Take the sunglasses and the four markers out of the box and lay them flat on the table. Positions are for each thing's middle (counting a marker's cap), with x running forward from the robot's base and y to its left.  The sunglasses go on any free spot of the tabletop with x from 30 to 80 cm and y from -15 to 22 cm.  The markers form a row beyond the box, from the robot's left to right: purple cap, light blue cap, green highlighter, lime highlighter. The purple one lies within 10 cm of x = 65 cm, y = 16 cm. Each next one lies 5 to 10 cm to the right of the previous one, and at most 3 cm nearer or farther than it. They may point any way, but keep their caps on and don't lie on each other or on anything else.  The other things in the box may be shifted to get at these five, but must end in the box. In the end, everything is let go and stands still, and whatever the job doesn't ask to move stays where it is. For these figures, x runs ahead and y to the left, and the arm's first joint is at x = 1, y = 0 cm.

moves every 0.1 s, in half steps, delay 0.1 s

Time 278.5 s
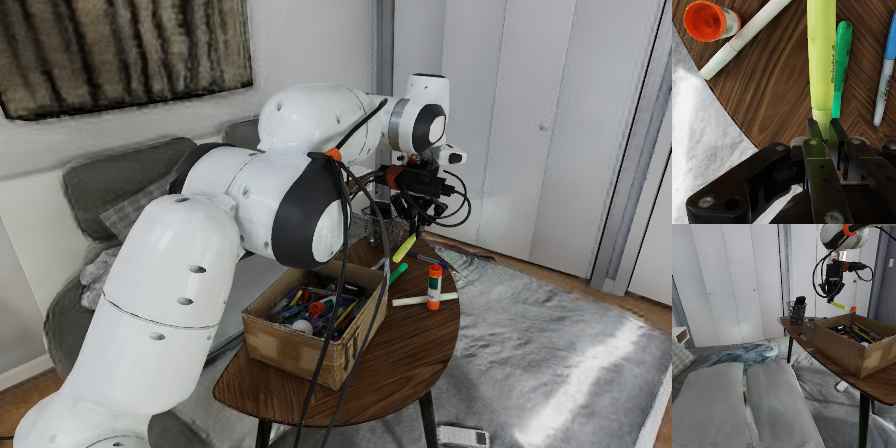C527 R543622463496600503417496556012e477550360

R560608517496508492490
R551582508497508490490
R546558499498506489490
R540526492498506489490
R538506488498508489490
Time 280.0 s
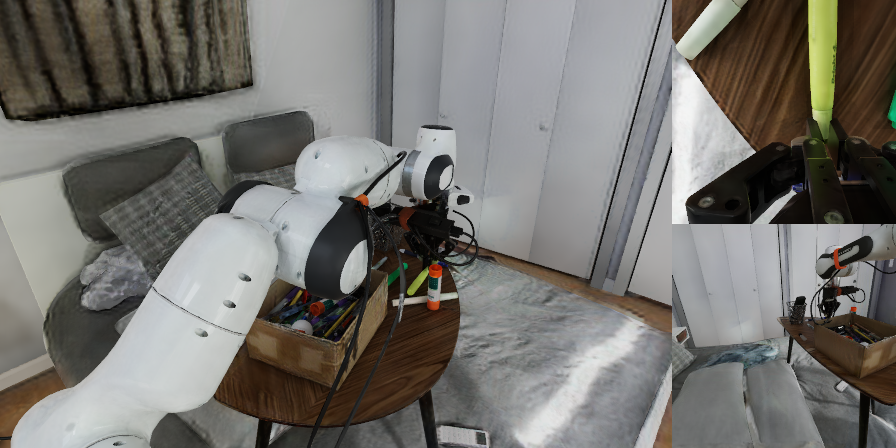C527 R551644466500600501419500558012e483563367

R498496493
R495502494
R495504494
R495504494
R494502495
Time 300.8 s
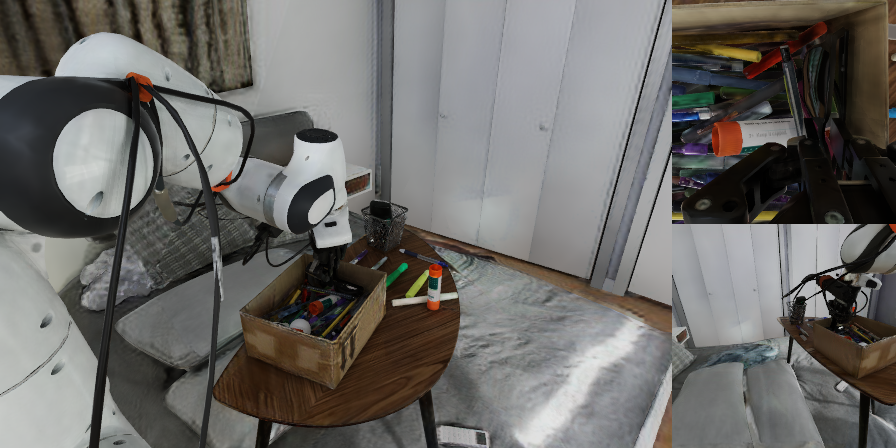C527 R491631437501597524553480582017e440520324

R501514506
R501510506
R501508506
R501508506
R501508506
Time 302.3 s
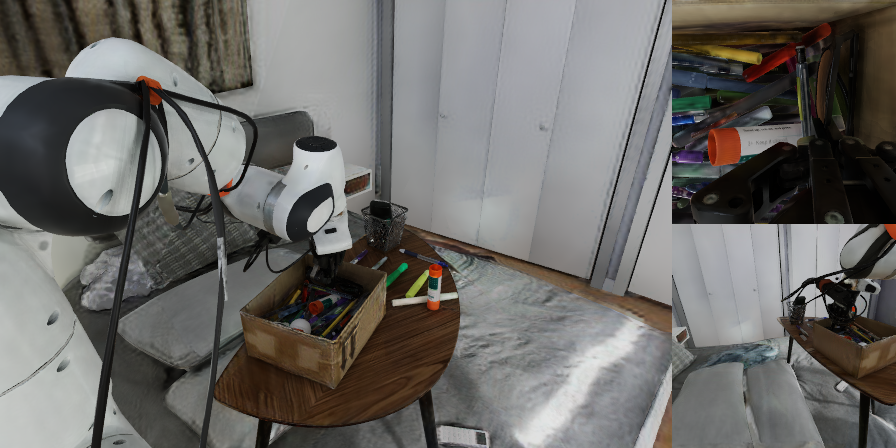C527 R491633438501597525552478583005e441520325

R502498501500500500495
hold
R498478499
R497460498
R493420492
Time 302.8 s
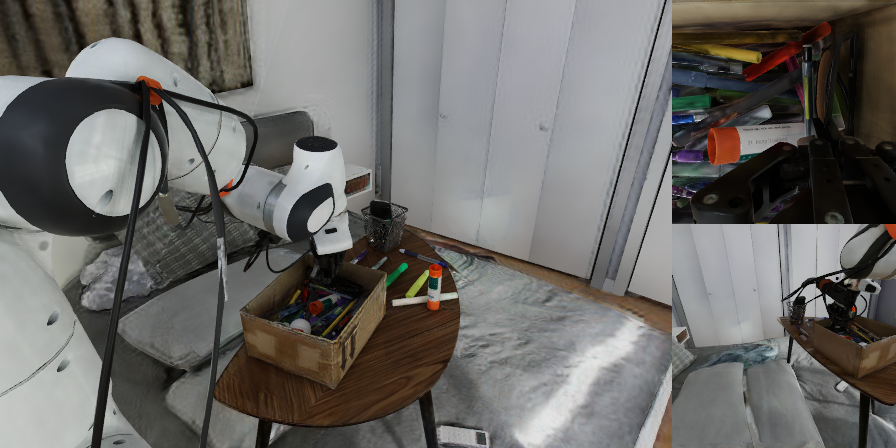C527 R491632438501597526552477583005e440520324

R488384489
R495356474502496501495
R501344458502492501495
R531382434513472502495
R536426434515468503495
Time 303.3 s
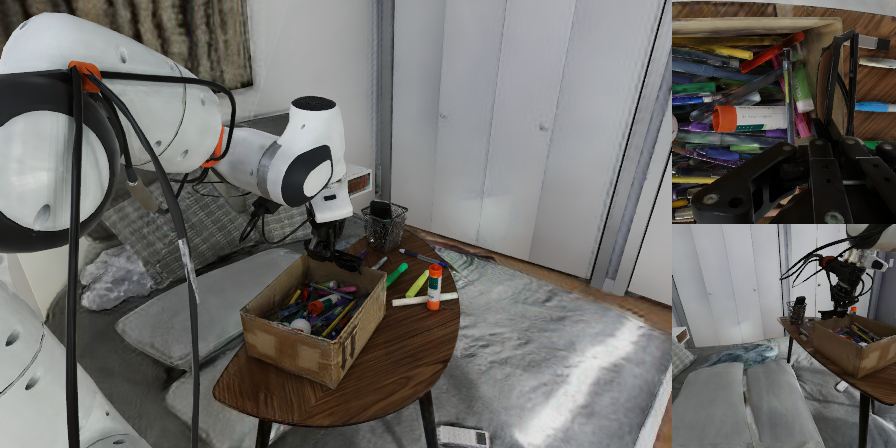C527 R492610436500596530547474584005e436519316

R557466423521452505495
R544492433516458505495
R557504425522448504495
R542504439518456503495
R556500427524446505495
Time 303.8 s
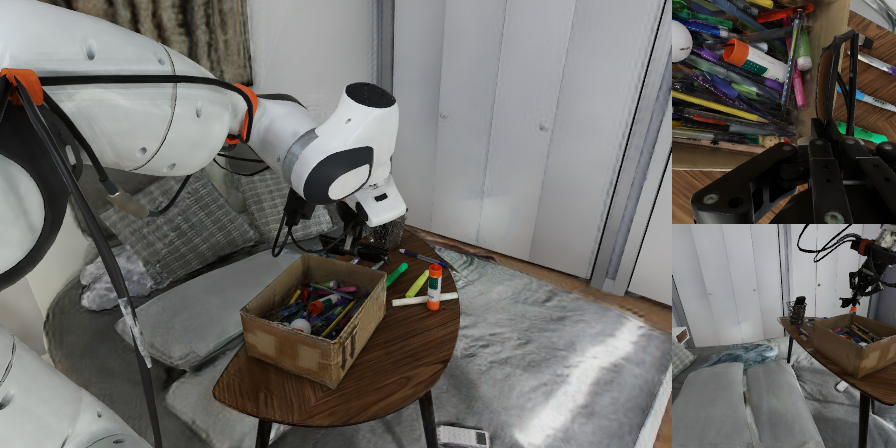C527 R504606425490591541526463589005e435519309

R541498441519456504495
R561498431525446503495
R547496450519458504495
R570496438526444505495
R586504429531432505495
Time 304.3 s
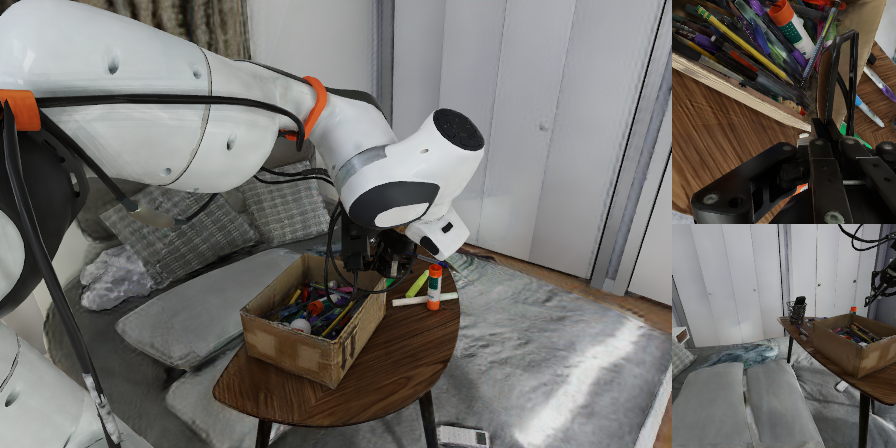C527 R515606410473582550498447585005e442520308

R576506447525442503495
R596516437529434504495
R577554452532424504495
R567588460538410506495
R548632475538410506495
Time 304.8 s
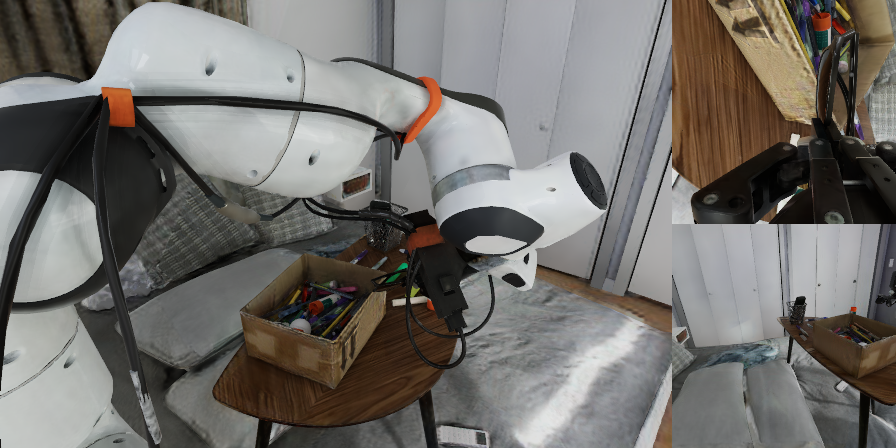C527 R527608398449569552465428560005e456523320

R530662492535412506495
R516664505525432506495
R508648509515450506495
R505612506507472508495
R504576501502484507495
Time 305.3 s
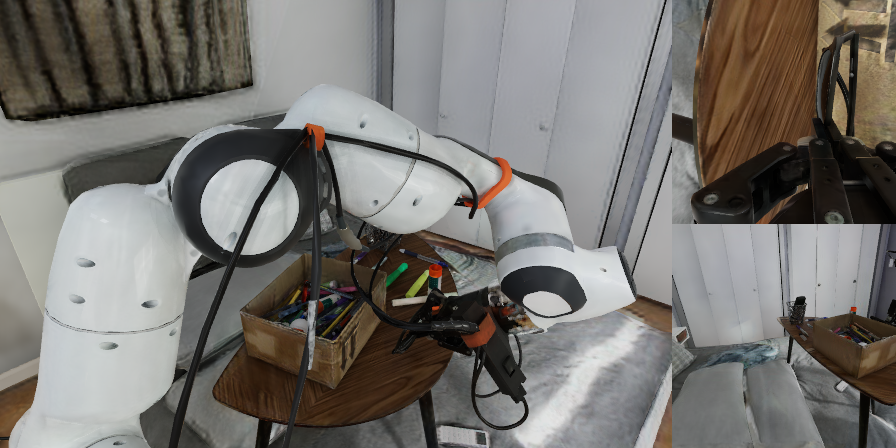C527 R529638398430560539447420528005e476536341

R506540495501494506495
R506520492
R506506492
R505500494
R504498495
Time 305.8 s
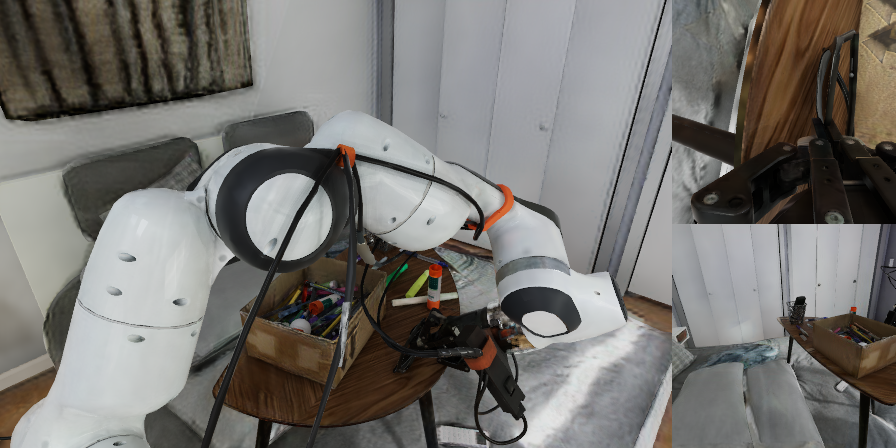C527 R529644398429559538447419526005e480540345

R504498495
R502500494
R500500493495500504495
R499500494495500504495
R498500496495498504495
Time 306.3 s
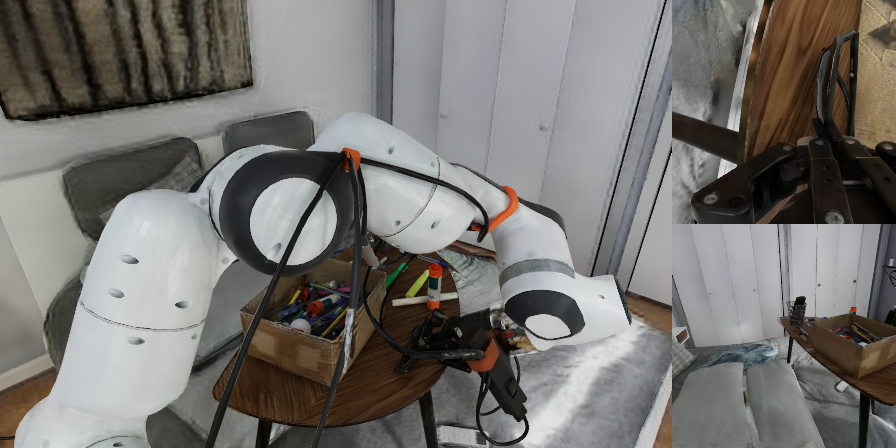C527 R530644398428558539448419525005e481541344

R498500496
R498502496
R499502494
R500500497
hold
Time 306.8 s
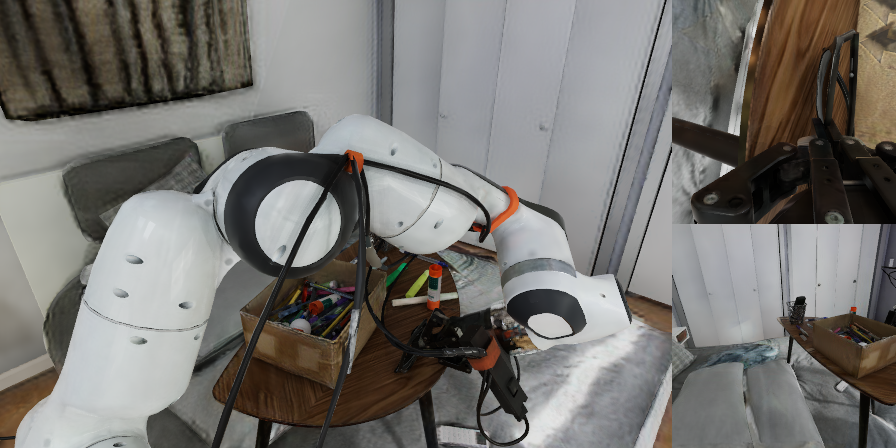C527 R529644398427558537448418526005e482541344

hold
R500498500500500500514
R498498499500500500510
R498496499500500500509
R500496500
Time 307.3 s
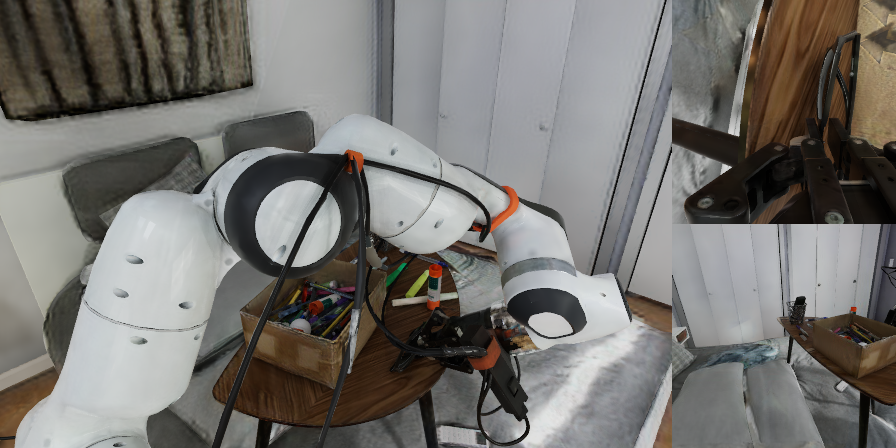C527 R529644398427558537448418526014e482541344

R512492494
R525490486
R534484480
R541482478
R541464481
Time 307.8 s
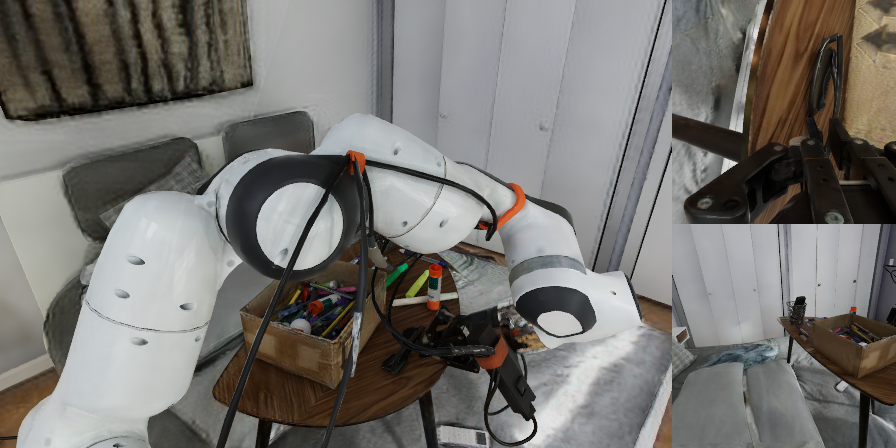C527 R532641396427558537448418526014e483542344

R540446482
R537430487
R533420489
R524430491500500497531
R518442493500500497531
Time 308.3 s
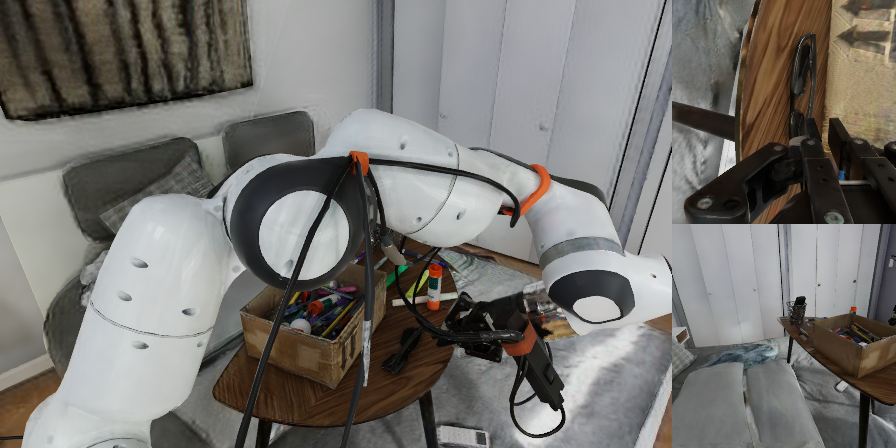C527 R539631393427557537449418526016e485542341

R508462496500500497528
R501480498500500500519
R498492499500502500510
R496496499
hold
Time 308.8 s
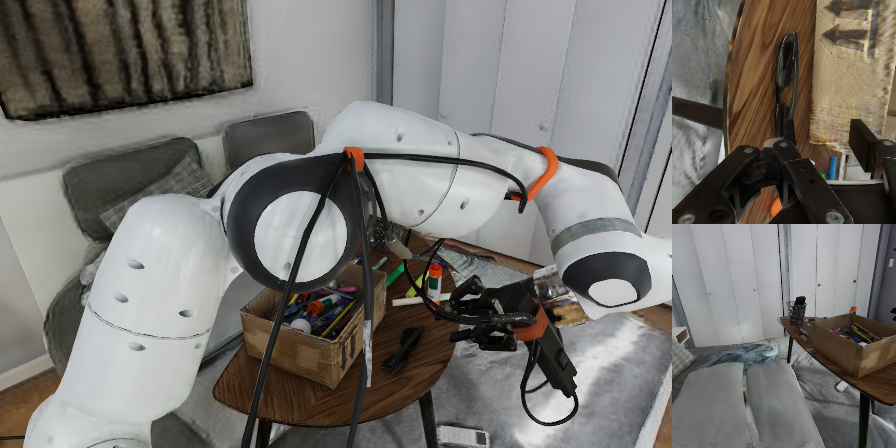C527 R541625392427558536448419527045e485542340

hold
R497498500
R497498500
R497498500
R497498500
R496498502
R496498502
R496500502
R498500503
R499502504
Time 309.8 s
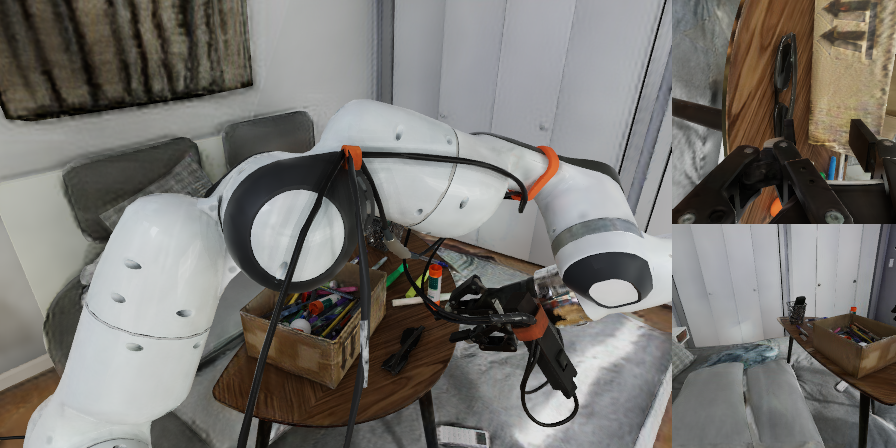C527 R540625391427558537449418527045e485541340

R500502503
R502502504
R503502502
R503502502
R503502502
hold
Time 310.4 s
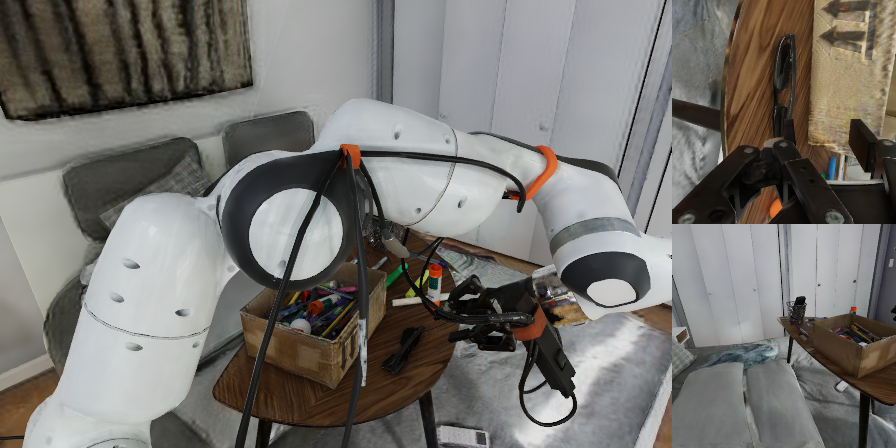C527 R540625392427558537449419527045e484541340

hold
hold
hold
hold
hold
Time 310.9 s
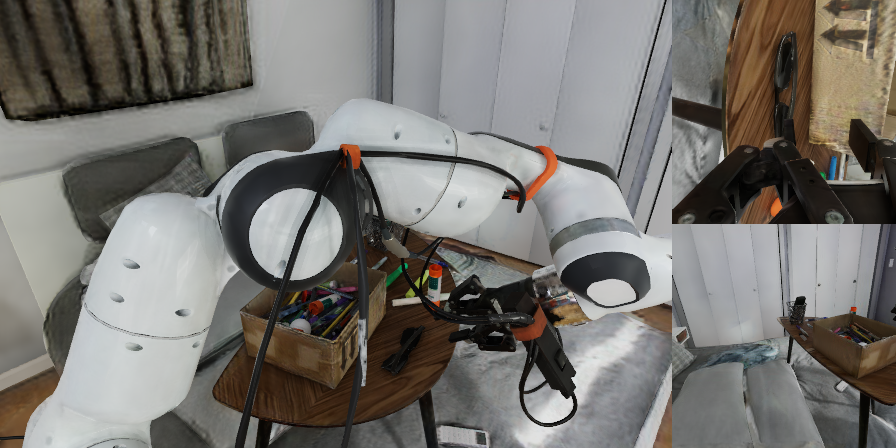C527 R540625392428558537449419527045e484541340

hold
hold
hold
hold
hold
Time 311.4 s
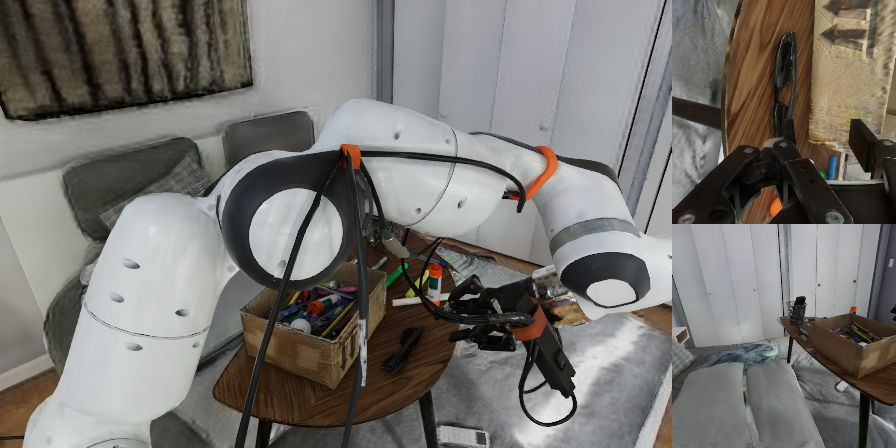C527 R540625392428558537449419527045e484541340

hold
hold
hold
hold
hold
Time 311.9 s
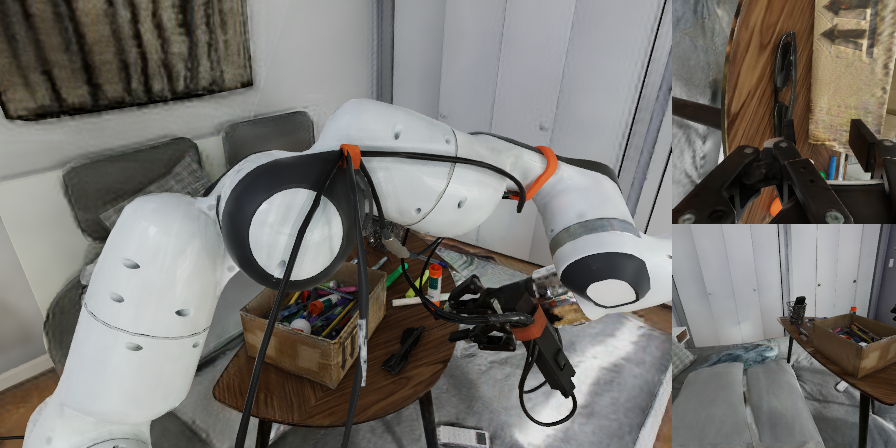C527 R540625392428558537449419527045e484541340

done
